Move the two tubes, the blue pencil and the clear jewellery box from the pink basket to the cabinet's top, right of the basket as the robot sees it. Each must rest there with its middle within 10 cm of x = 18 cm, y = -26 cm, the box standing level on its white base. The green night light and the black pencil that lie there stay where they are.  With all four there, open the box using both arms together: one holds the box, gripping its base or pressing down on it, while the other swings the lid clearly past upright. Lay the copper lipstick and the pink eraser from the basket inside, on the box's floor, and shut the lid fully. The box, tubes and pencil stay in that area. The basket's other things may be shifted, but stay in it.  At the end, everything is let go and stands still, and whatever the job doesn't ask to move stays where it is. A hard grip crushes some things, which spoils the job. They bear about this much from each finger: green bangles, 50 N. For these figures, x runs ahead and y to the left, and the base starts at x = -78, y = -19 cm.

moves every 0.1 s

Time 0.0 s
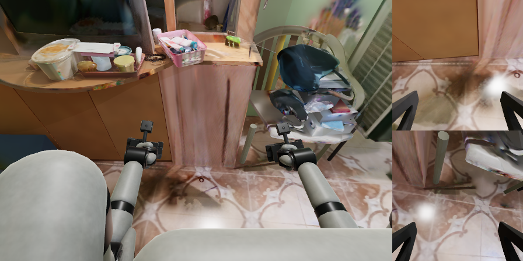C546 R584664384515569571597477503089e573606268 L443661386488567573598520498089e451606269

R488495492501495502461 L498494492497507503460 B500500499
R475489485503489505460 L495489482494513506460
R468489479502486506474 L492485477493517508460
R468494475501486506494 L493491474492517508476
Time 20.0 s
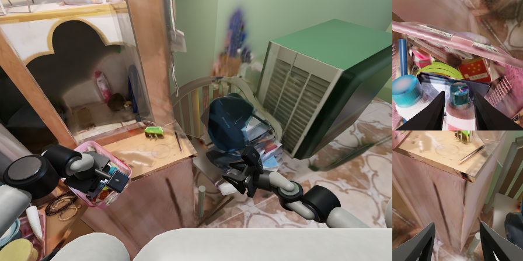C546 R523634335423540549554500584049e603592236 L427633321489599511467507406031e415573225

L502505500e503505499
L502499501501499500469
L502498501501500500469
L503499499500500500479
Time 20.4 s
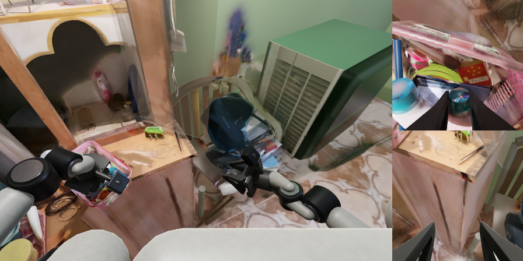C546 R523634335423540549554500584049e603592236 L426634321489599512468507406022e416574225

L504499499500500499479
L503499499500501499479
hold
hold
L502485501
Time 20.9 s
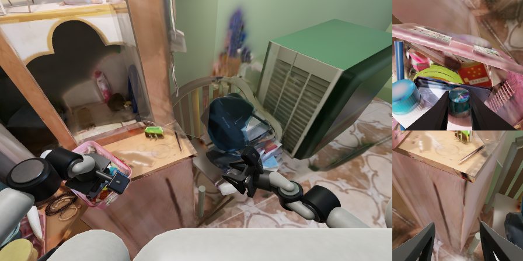C546 R523634335423540549554500584049e603592236 L427633321489599512468508406022e416574225

L502472503
L507466507
L510467511
L507479508
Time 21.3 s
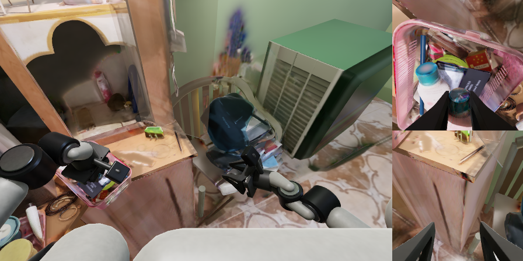C546 R523634335423540549554500584049e603592236 L430622323490599512467508406022e416574227

L501491504
hold
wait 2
L511499510497506499490
L521499521496512498490
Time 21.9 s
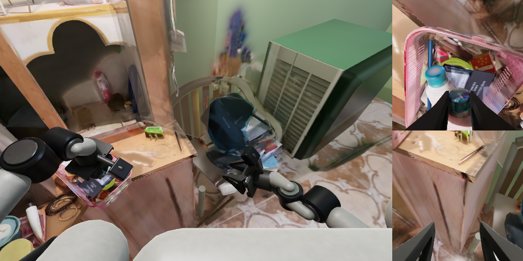C546 R523634335423540549554500584049e603592236 L433623325492599509463505407022e414571231

L516495522498511499490
L514492525500511500490
L521496526498513498490e484443549
L516496522498511499490e488444544
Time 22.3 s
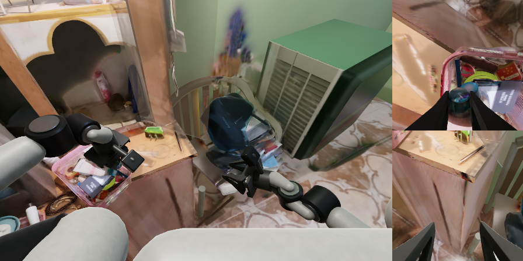C546 R523634335423540549554500584049e603592236 L441621333496600507448504415022e408556247

L513493525498512501490
L521504521495514498490
L517504514496512499490e516431555
L513504521499510500490e523450551
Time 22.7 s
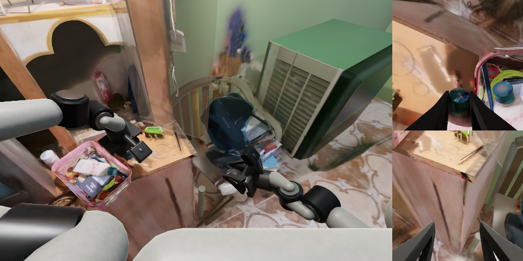C546 R523634335423540549554500584049e603592236 L448623341500600502436502423022e411534267

L515512523498511500490
L516515519498510499490
L509528501497505499490
L503529499e513501519
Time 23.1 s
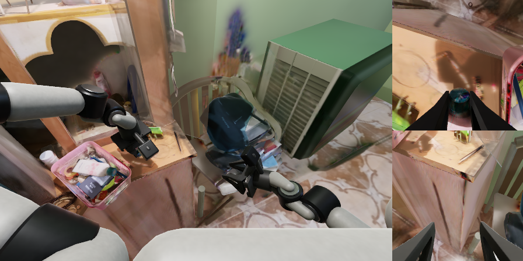C546 R523634335423540549554500584049e603592236 L453630346501600500428501430022e418529280

L501525501e514498519
L499519502
L500513504
L500510502
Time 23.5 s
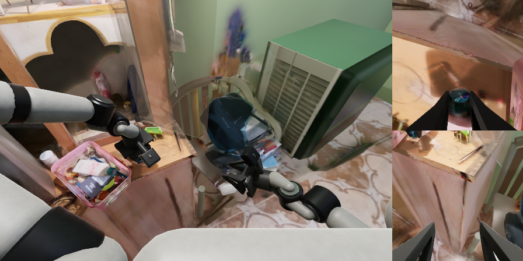C546 R523634335423540549554500584049e603592236 L453637346501600499428500430022e422530285

L501507503e511493513
L500506504e514490514
L498505503
L500503506
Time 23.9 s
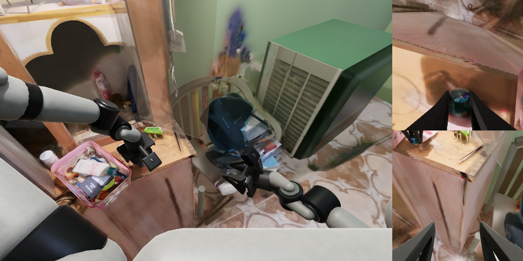C546 R523634335423540549554500584049e603592236 L453640345501600499428500431022e425529289

L499505505
L500507502
L501504502e507497507
L500500504501501500514e507495507
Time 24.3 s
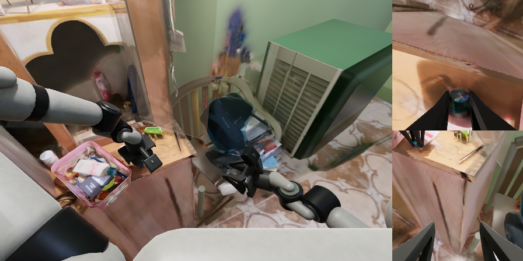C546 R523634335423540549554500584049e603592236 L453643346501600499428500431022e426530290

L499498503500500500509
L498498503501500500508
L499498502
L499498502
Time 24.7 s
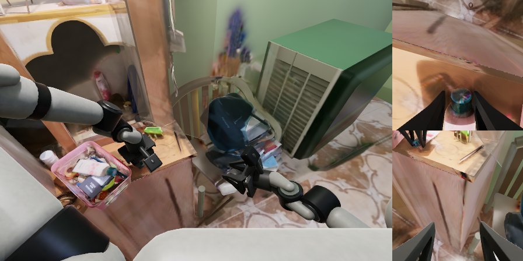C546 R523634335423540549554500584049e603592236 L453643346501600500428500430030e427529291

L500498502
L500498501
L499498501
hold
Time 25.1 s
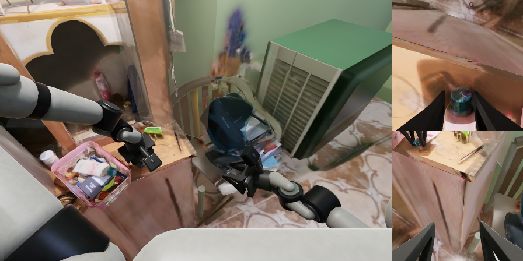C546 R523634335423540549554500584049e603592236 L453643346501600500428501431030e427528290

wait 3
L500474500
L500450500
L496438499501495500510
L490442494501489501510
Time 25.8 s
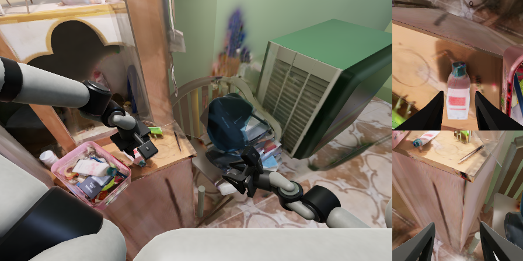C546 R523634335423540549554500584049e603592236 L451626346500600501431501428036e425518285

L484464485501483501507
L484480483501481501500
L483490481501480501500
L483493480500480501500
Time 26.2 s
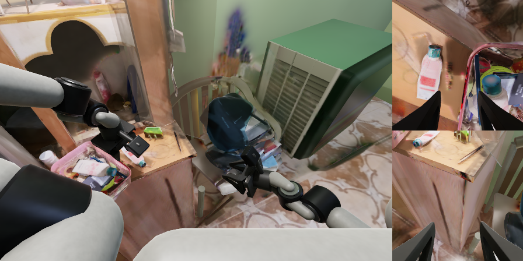C546 R523634335423540549554500584049e603592236 L443620338497600501452499412040e421510275

L484492483501482501500
L488493487502484501500
L492494489501487501500
L496501493500493500500
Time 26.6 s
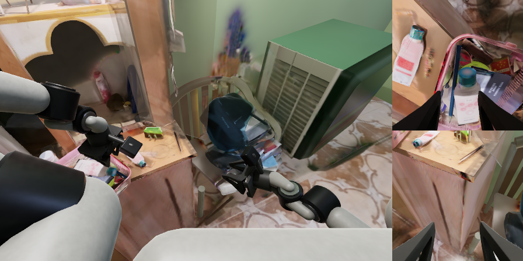C546 R523634335423540549554500584049e603592236 L437618333495600502471500404040e421506271

L498506497500496499500
L499508497
L499509496500497500500
L498508497
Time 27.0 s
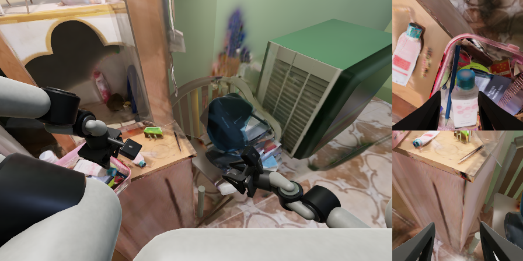C546 R523634335423540549554500584049e603592236 L436620332495600502474501404040e420507271

L499508496500498500500
L499508496499498499500
L499506497
L500504498e502499504
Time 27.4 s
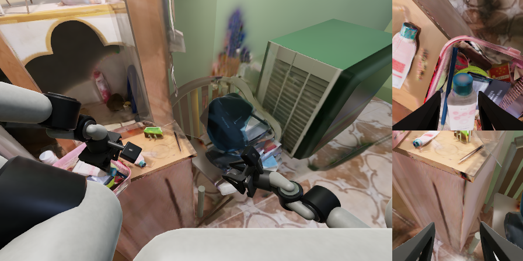C546 R523634335423540549554500584049e603592236 L436623332495600502475501403040e420508272

Le503497504
hold
hold
hold
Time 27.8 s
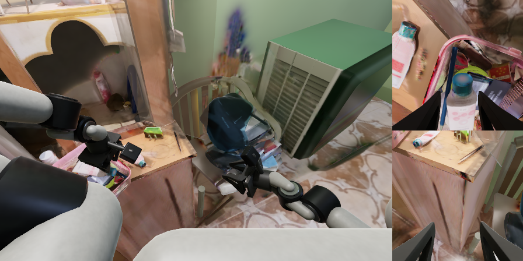C546 R523634335423540549554500584049e603592236 L436623331495600502476501403040e420508273

hold
hold
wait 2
L499506500
L498514499502501500500
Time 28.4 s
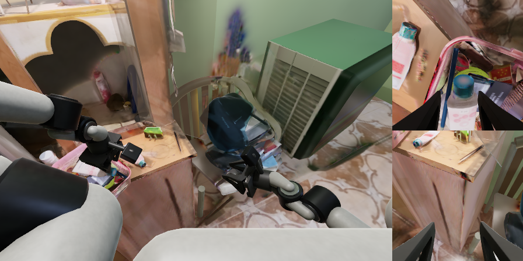C546 R523634335423540549554500584049e603592236 L436625332496600502475501403040e420509273

L497520497
L497521496501501500500
L497513498
L499504500
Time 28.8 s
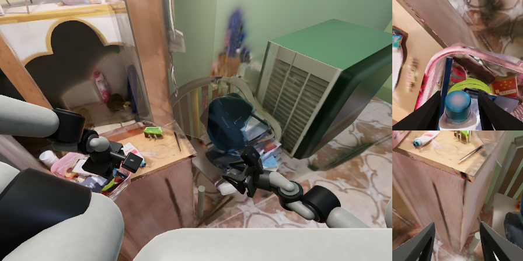C546 R523634335423540549554500584049e603592236 L435632330496600503474502403040e419514275

L499499501501500500460
L499497502501500500460
L499498502501500501475
L498499501501500501476
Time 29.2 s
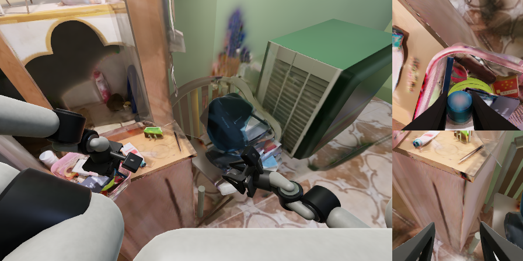C546 R523634335423540549554500584049e603592236 L435632331496600504475502403025e419514275

L499499500501500500476
L501498500500500500476
hold
hold
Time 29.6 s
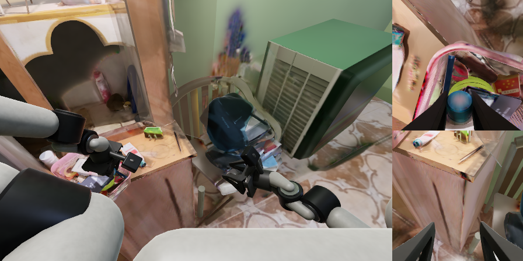C546 R523634335423540549554500584049e603592236 L435632331496600504475503403025e419513274

L501487500
L502476501
L508471503
L513473505
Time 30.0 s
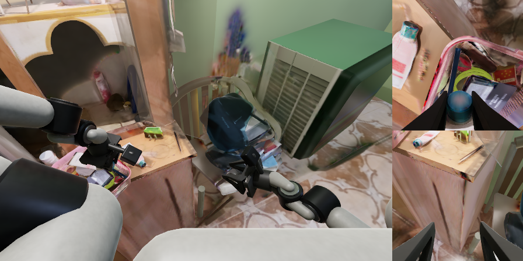C546 R523634335423540549554500584049e603592236 L437624332496600505475504403025e420509273

L510485501
L503493500
L500499497
L500499497
L500499497
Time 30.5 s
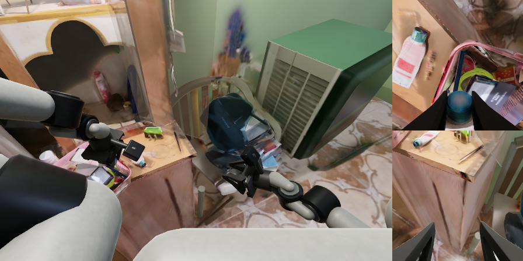C546 R523634335423540549554500584049e603592236 L438621333496600505474504403025e421507272

L501499497
L501499498
L500499498
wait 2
L512499503500508499490
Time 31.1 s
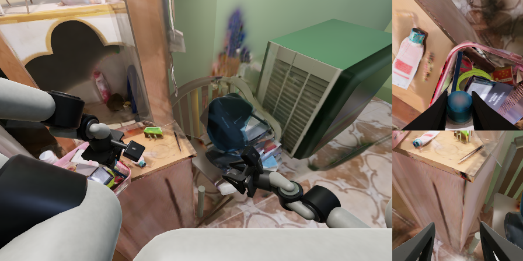C546 R523634335423540549554500584049e603592236 L439621333496600505474503404025e421507273

L525499507500515499490
L532499510500519499490
L531503506498518499490
L530503506498518499490
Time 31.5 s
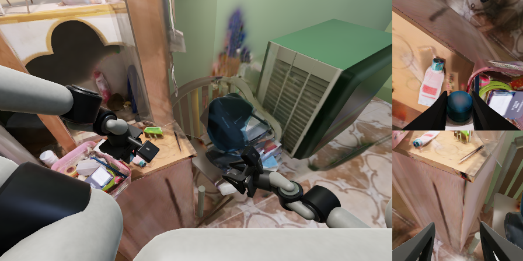C546 R523634335423540549554500584049e603592236 L452621336499600505451504413025e422509276

L528502508499518500490
L526502509499518500490
L527503509499518499490
L526512509499517500490
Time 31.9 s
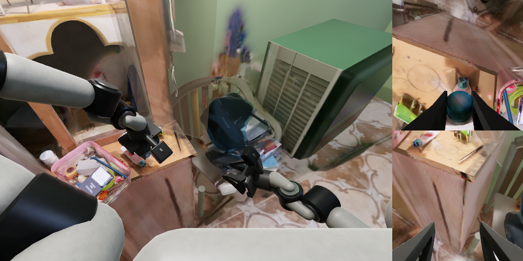C546 R523634335423540549554500584049e603592236 L464621340501600505431504428025e425512282

L526520508499516500490
L515518503499510500490
L506522501499504499490
L502523504
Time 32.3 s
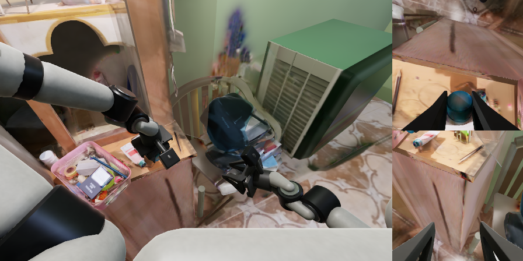C546 R523634335423540549554500584049e603592236 L469629341501600503423502436025e429517288

L502524503
L503520501
L502515504502501500490
L501509505e499510502
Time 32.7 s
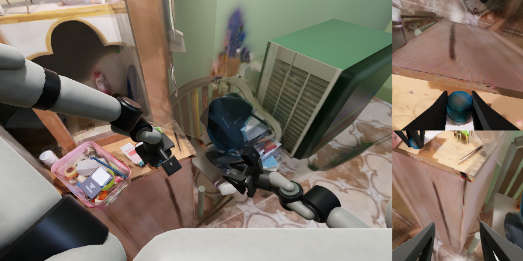C546 R523634335423540549554500584049e603592236 L469636341501600502422502437025e430523291

L501508503e498509501
L500507504
L499507505
L500506504
